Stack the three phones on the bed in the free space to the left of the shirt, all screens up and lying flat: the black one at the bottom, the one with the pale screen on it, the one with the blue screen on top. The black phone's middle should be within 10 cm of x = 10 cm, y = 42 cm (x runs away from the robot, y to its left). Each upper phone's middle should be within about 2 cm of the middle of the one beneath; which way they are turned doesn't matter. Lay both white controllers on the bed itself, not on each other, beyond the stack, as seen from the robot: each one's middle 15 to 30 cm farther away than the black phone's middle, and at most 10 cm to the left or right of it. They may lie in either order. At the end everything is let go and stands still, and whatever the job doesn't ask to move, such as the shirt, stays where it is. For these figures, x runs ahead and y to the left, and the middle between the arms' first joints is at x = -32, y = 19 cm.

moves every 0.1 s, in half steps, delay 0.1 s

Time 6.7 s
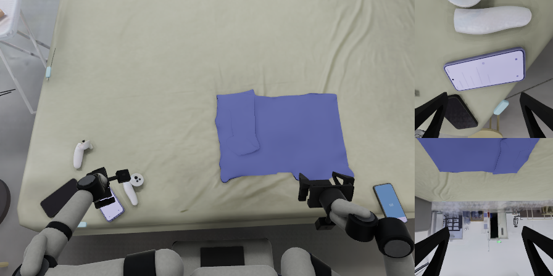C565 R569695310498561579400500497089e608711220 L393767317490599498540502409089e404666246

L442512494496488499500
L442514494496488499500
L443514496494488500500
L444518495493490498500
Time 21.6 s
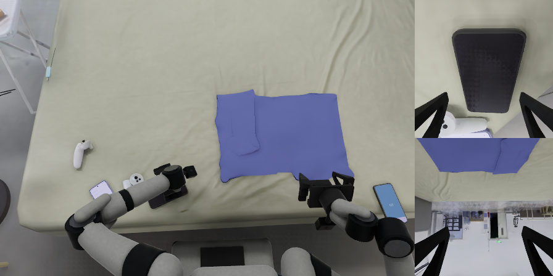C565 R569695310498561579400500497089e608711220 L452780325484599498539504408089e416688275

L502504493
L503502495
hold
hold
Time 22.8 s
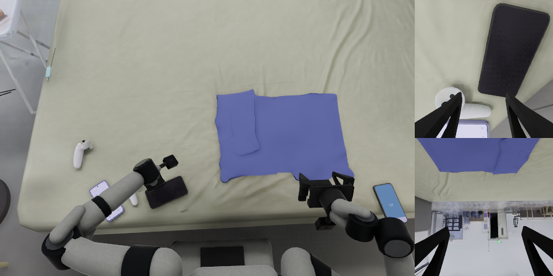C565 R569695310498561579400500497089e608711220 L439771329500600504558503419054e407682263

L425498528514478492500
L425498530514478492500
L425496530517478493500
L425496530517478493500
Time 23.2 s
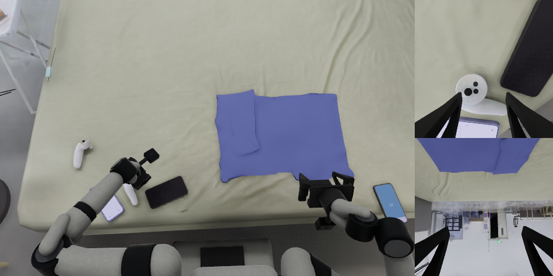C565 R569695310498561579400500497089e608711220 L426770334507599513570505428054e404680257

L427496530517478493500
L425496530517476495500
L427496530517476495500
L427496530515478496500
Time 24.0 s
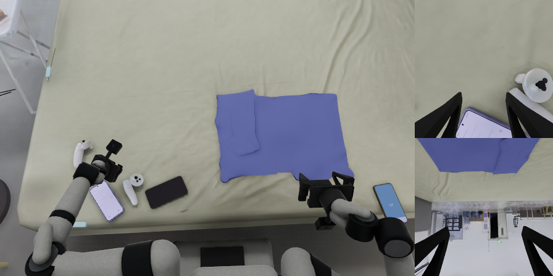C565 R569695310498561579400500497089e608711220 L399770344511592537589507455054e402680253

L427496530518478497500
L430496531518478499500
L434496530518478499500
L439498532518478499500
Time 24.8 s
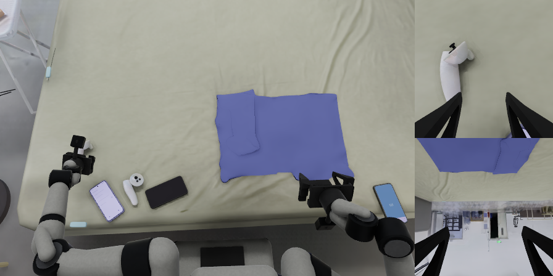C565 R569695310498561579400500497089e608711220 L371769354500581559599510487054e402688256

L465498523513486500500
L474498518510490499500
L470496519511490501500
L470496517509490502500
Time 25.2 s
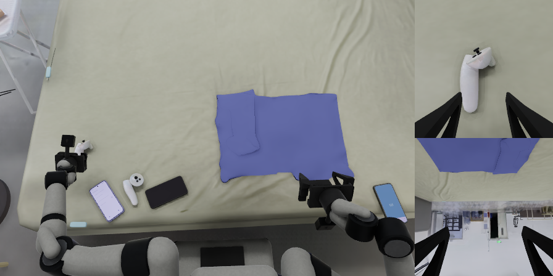C565 R569695310498561579400500497089e608711220 L363769358494576565599510498054e403692258

L480498516507492502500
L483498513507494502500
L488496510505496503500
L487498506503496503500
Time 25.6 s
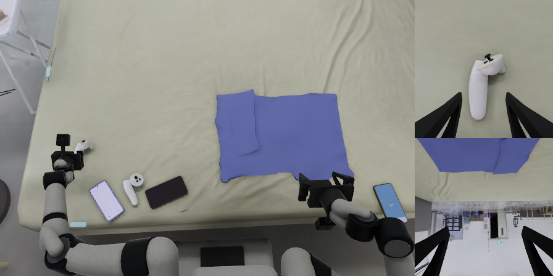C565 R569695310498561579400500497089e608711220 L359769360491573568600509503054e404695260

L486498510503496503500
L486498510505496503500
L490498509505496503500
L488496510505496503500
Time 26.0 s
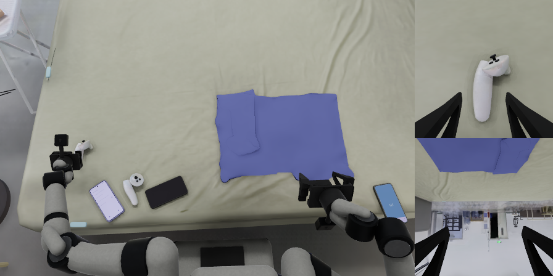C565 R569695310498561579400500497089e608711220 L357770360489572568599509506054e405696261

L486498508503496503500
L490498507
L498496507
L498492509
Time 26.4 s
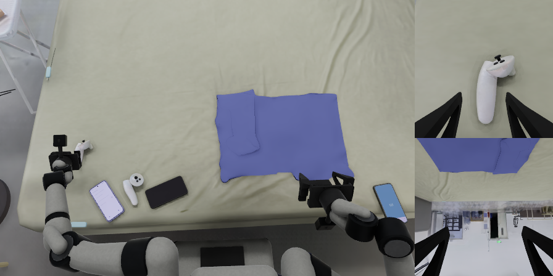C565 R569695310498561579400500497089e608711220 L355771360488572569599510508054e405697262

L496490507
L498492509
L496492507
L497494505
L499496502
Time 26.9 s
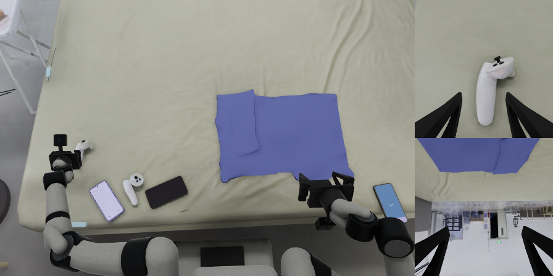C565 R569695310498561579400500497089e608711220 L355771361487571569599510508054e406698262

hold
L495518504
L491536505501502502500
L503556503
L514560504501504496500
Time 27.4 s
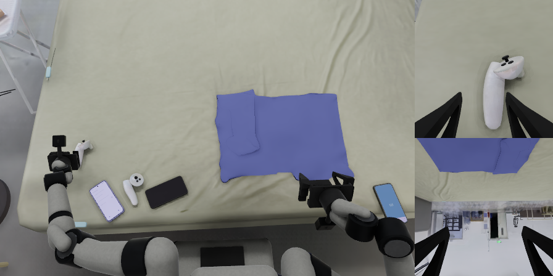C565 R569695310498561579400500497089e608711220 L352774361485570569599513508054e407701264

L516552504501504496500
L512546499
L511532501
L509524502
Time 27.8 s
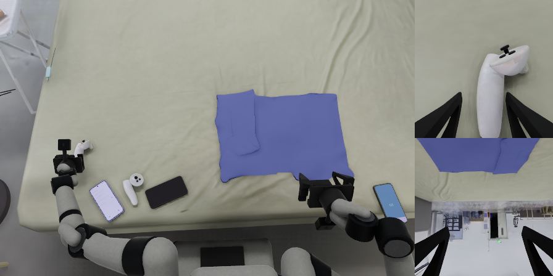C565 R569695310498561579400500497089e608711220 L353783362486570570599512507054e411707269

L507518502
L507514502
L507508502
L507504502
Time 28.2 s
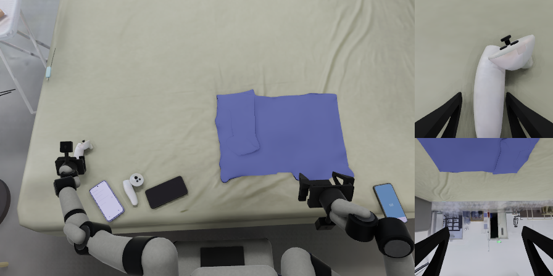C565 R569695310498561579400500497089e608711220 L353787361487571569599512507054e413709271

L504500501499500498460
L504500501499500498460
L502500499499500498470
L502502499499500498476
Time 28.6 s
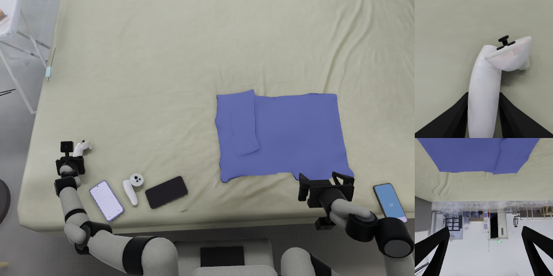C565 R569695310498561579400500497089e608711220 L354787361487571570599511507035e413709271

L502500501499500498476
L502500501500500500476
L502494501
L500488500
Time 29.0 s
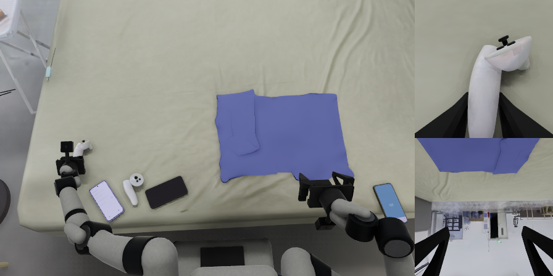C565 R569695310498561579400500497089e608711220 L354787362488571570599510507035e413709270

L498468499
L488446495
L479456494
L479478494
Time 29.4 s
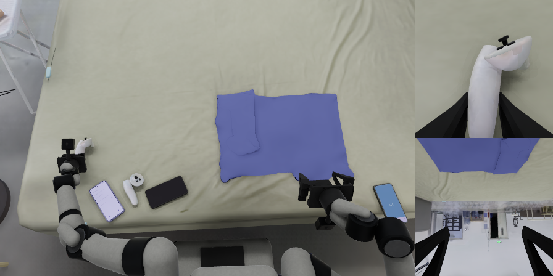C565 R569695310498561579400500497089e608711220 L357781362490571570599509505035e410706267

L491496496
L493498498
L493498498
L495500497
L496498499
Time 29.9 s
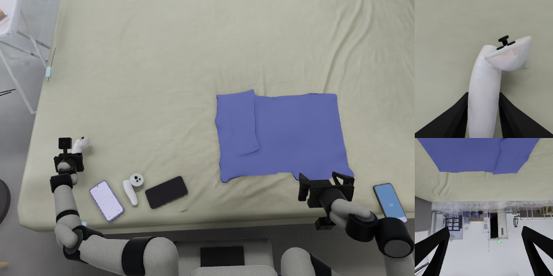C565 R569695310498561579400500497089e608711220 L355780362489571570599510506035e409704267

L495500497
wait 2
R521512500493510504500 L520494503500506500490
R541524498485520506500 L540490503500512500490
R554530499480528510500 L560492505500516500490
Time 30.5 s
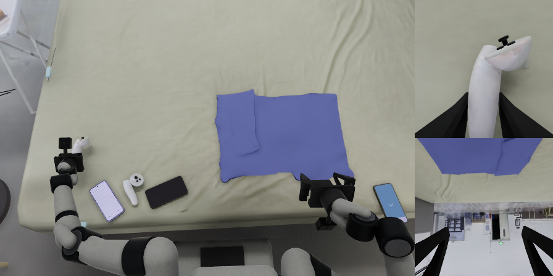C565 R571697310501564577400499501089e608711219 L357779362490571570599510504035e408703265

R554532499481528512500e498512499 L562498505500516500490
R554532499481528514500e496520501 L564500504500516500490
R554526499486530515500 L566500504500516500490
R551524498486530517500 L569498507502518499490
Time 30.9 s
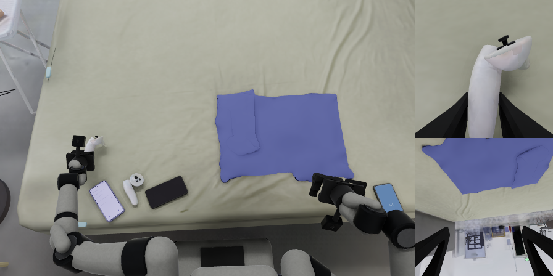C565 R582703310509574567403493521089e607713218 L371778364498571570599510493035e406700261

R556532498485532519500 L567496508502518499490
R555532496487532518500 L567496508502516499490
R555532496489532518500 L569498507502516499490
R557532496489532518500 L569496509502518499490
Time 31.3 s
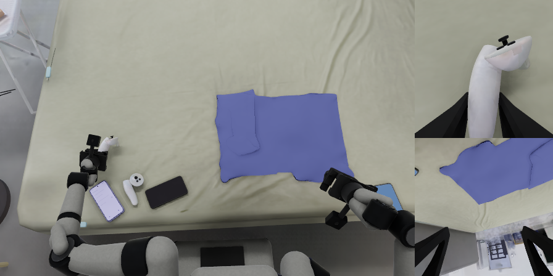C565 R592708310512581558411484542089e606714215 L385779364506572569598510481035e405698260

R555532496490532517500 L568494511502518501490
R555530496492532517500 L568492513502518501490
R555532496492534517500 L569490515504518501490
R555532496492534517500e491520496 L570492513504520501490
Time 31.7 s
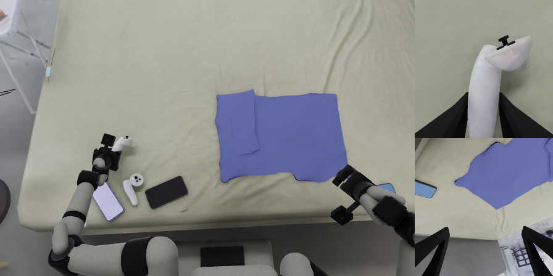C565 R602714310514585550425476561089e605716213 L398779365515572568595510470035e405698259

R553532497493534519500e492522500 L574494512502520501490
R553524497497534518500 L577494513502520499490
R553522497498534515500 L582492516502520499490
R551530498498534515500 L581494512502520499490
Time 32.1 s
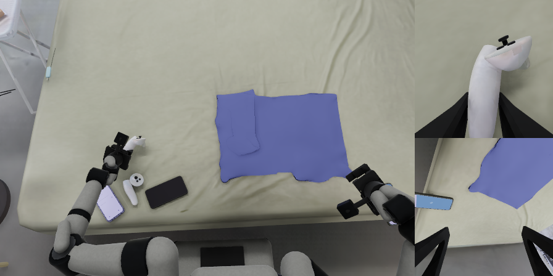C565 R612720309514589543444471578089e603719212 L411779367522571567590511458035e405698260

R551530498498534515500 L581496512501520498490
R551528498498534515500 L580498510501520498490
R550528500498534515500 L584496511499520498490
R548530501500534515500e493520506 L586496508499520498490
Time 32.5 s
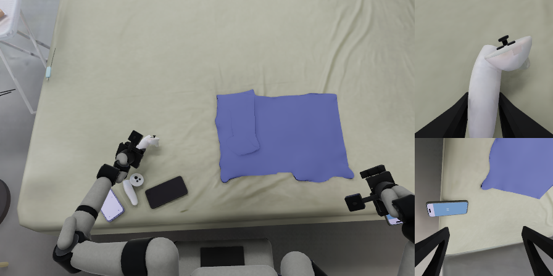C565 R622726309515591538467469589089e603721211 L425779368529571564585512448035e407699262

R549530498500536515500e494522508 L584494511501522498490
R549524498500536513500 L582496511501522498490
R549522498499534511500 L584496509499520498490
R549530498500534513500 L588498508499520498490
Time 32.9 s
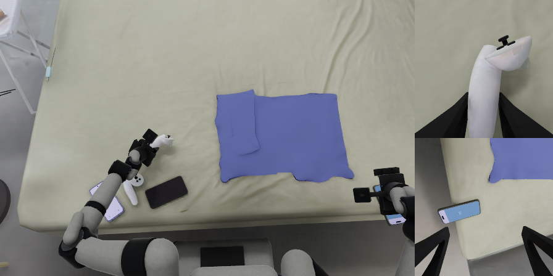C565 R632732309515593534493467594089e602723212 L439779370537571560578511438035e409702265

R548530499499534511500 L586498510501522498490
R549526502499536511500 L579504508501520498490
R549528502499534511500 L571512506499518498490
R547528503501534510500 L547520503500514500490
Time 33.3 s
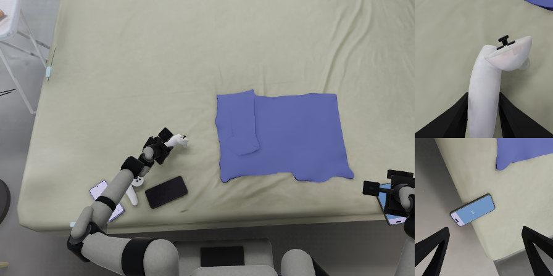C565 R642738308515595528520470593089e603723214 L453780372544571555570511429035e412705269

R547528503501534510500 L529524500500510500490
R545530504499534511500 L516522499499506498490
R545530504498534509500 L516518497
R544532502498534509500 L516516497
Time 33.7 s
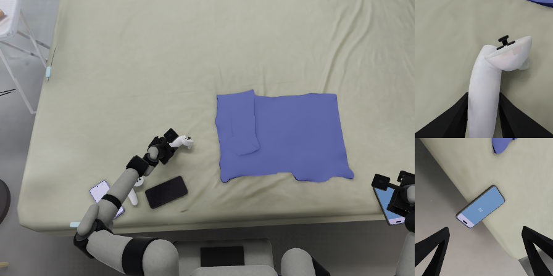C565 R651745307513596523545473585089e604723216 L457783372546571553567512427035e415707271

R544532502499534511500 L514510498
R542534502499534511500 L513504500499504498521
R543534504498534509500 L513500500501504498521
R539536505498534509500 L513500500501504498517
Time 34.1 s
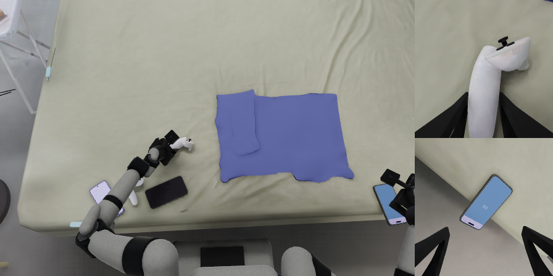C565 R659753307510598518567480572089e607721221 L457786372546571553567511426045e415708271

R538536503501534510500 L510500499
R536538502501534510500 L510500499
R534540503501534512500 L508500500
R528542504501532512500 L504494499
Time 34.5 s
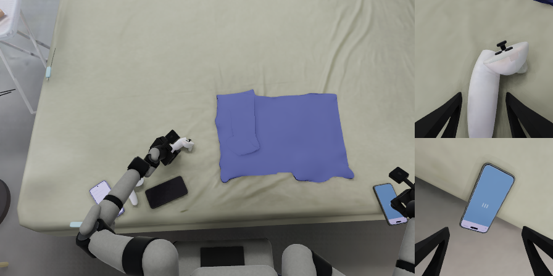C565 R666762307506599515584486553089e609720227 L458785372547571552566511426054e415709271

R526542505501532512500 L502490499
R523544506501534512500 L498472499
R519544507503534512500e511482536 L500458500
R512520507504520505500e510482520 L492468500
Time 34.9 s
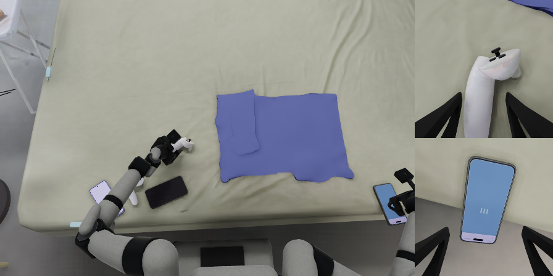C565 R670773307500599515595496532089e610718233 L460782372549570552565511425054e415708271

R509512504501514502500 L490468501
R509518502501514504500 L493468498
R504524501502514506500 L493466498
R506520500503514503500 L494470500
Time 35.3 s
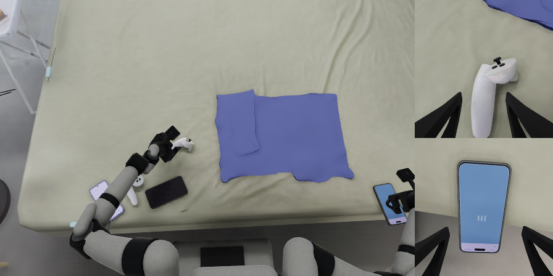C565 R671777308498599516598499522089e611716237 L460775372549570552565511425054e413704270

R502516501503512503500 L493480496
R502514499501506502500 L493486496
R502514499 L493488498
R502516499 L495490497
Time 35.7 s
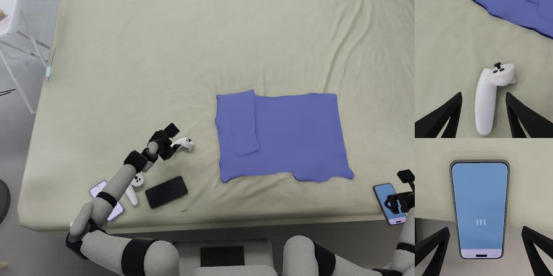C565 R671780308497599516599500516089e611717239 L459771372549570553565511425054e412701270

R502514499 L497490497
R500512500 L494492495
R500512500 L494492495
R500512500 L494494495
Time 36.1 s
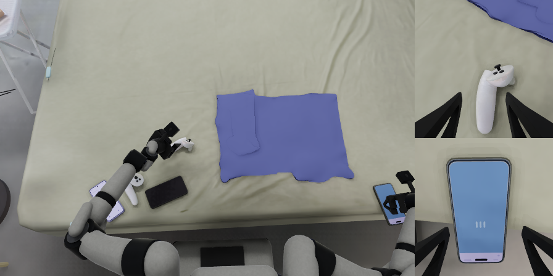C565 R672782308497599516599500516089e611718239 L459769372549570553565511425054e412700270

R500508500 L495496497
R500504500 L495500497
L494502495
L494502495
L494502495
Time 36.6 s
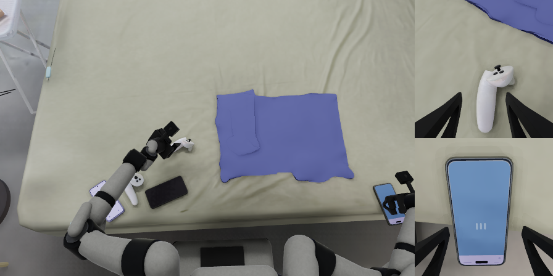C565 R671783308497599516599500516089e611718240 L459768372549570552565511425054e411699270

L496500499
hold
hold
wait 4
R493506504 L480502483495512506535
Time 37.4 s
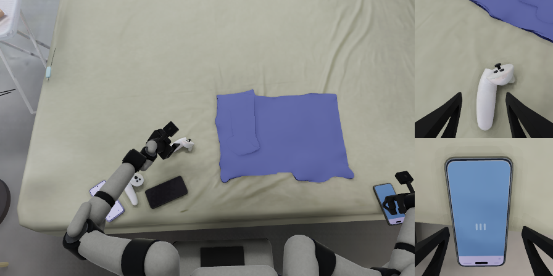C565 R671783308497599516599500516089e611718240 L459768372548570552565511425054e411699269

R484510509 L463504467493526510535
R485514506 L446502459492534515521
R492514507 L445498460492534515505
R497512503 L443502456492536515500
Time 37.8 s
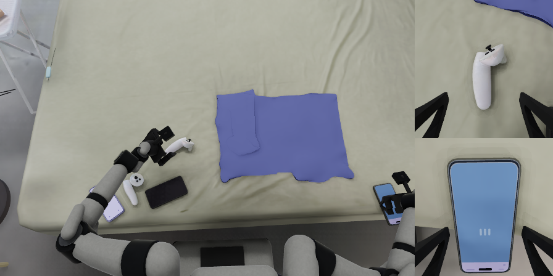C565 R670786308497599516599500516089e610719240 L452769365551576539551510414088e409694267

R499508502 L443502456494536514500
R502506499 L443504454492534517500
R500506500 L442506452492536517500
L445504454494536516500
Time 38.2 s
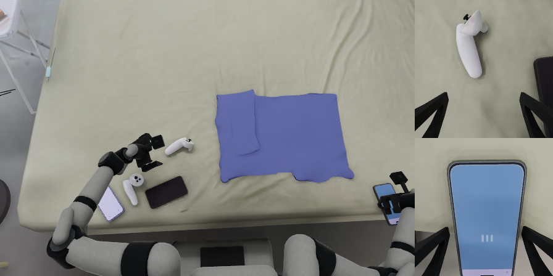C565 R669788309497599516599500516089e610719240 L442770356550583523527510404089e407689264

L443504454494534516500
R502500501500498500472 L443504454497536518500
R502500499500498500472 L441502455497536518500
R500500500500500500486 L440504453497536518500
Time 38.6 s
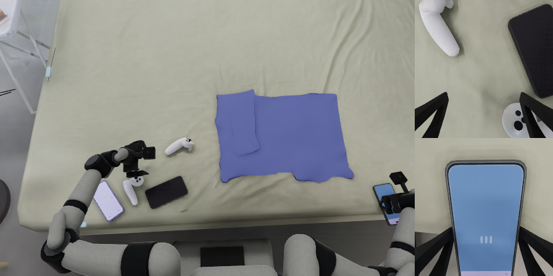C565 R669788309497599517599500516077e610720240 L431771347544589509501509400089e406686261

R500498500500500500486 L438504453497534520500
R501492502500500500486 L440504453499534519500
R500488500 L440504453499536519500
R499472498 L438504451501536518500
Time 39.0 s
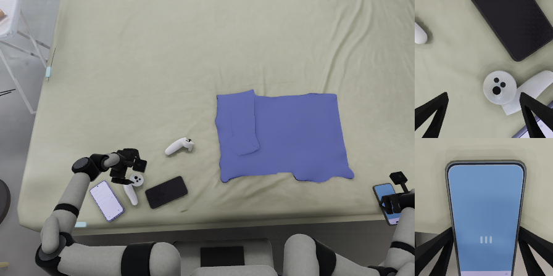C565 R669788309497599517599500516077e610719240 L421771338534594499476508403089e404683259

R500454500 L437506450501534518500
R502452506 L437508450501534518500
R501458510 L438506453505534517500
R497478505 L441508455507534517500
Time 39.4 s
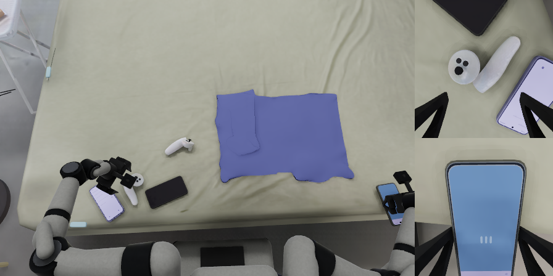C565 R670782308497599516599500515077e611718239 L409772329521598494451505413089e403681256

R497488503 L438510453505534517500
R497494503 L443514454505534517500
R499492504 L453518460506532513500
R500488508 L468514470504520507500
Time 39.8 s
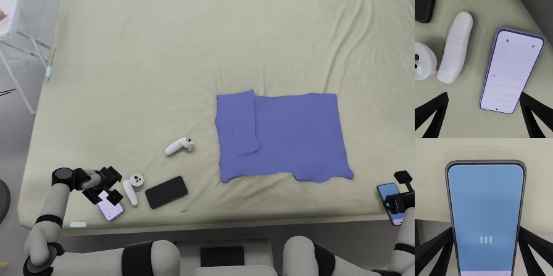C565 R669782308497599516599500515077e611718238 L397774321508600497432503426089e402678253

R500488506 L479522477502516508500
R500490506 L483526484504520507500
R499494504 L485530484504518507500
L487524485502514506500
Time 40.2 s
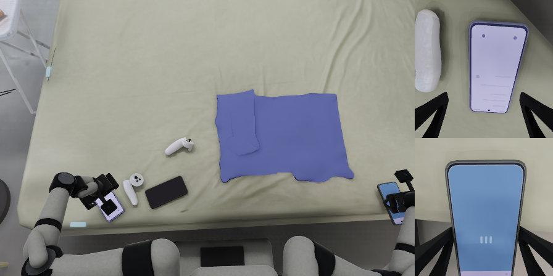C565 R670780308497599516599500516077e611718238 L393778317502600500423502436089e402678251

L491514490501508504500
L494514495
L496514499
L498516499
